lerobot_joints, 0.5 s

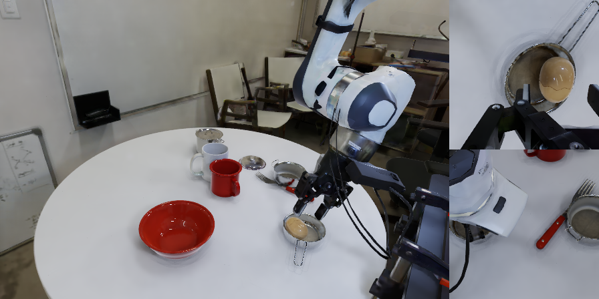R joints 4 33 -3 -141 113 160 -76, 392 13 66, 21 31 -93, 52 77 37, 64. Camera 242 535 491, 54 -70 -47, -78 -63 4
{"j1.pos": 4.5, "j2.pos": 33.5, "j3.pos": -3.1, "j4.pos": -141.0, "j5.pos": 113.0, "j6.pos": 160.2, "j7.pos": -75.9, "grip.pos": 73}

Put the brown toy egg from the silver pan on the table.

{"j1.pos": 5.6, "j2.pos": 40.9, "j3.pos": -3.2, "j4.pos": -135.3, "j5.pos": 117.4, "j6.pos": 158.9, "j7.pos": -79.4, "grip.pos": 73}
